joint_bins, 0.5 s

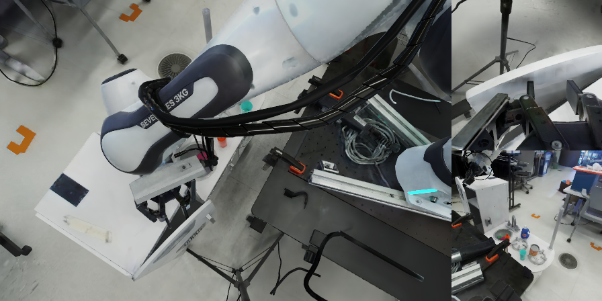R joints 13 49 20 -91 29 117 36, 466 434 405, -53 46 -71, 49 85 19, 40. Camera 355 393 1060, 15 -24 -96, -84 -53 0

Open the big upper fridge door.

134 116 132 98 140 129 150 116
